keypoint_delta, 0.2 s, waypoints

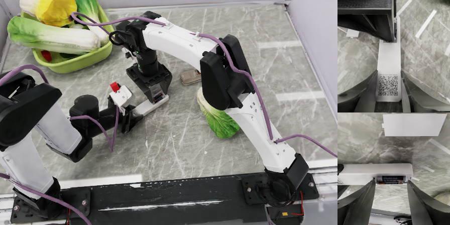R -38 678 447, 1 100 -2, 80 1 59, 53. L -97 692 387, 74 29 60, 63 0 -78, 35. Camera 715, 0 87 49, 100 0 0

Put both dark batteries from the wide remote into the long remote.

R501479500493500514486501509 L500500500489503510508504487
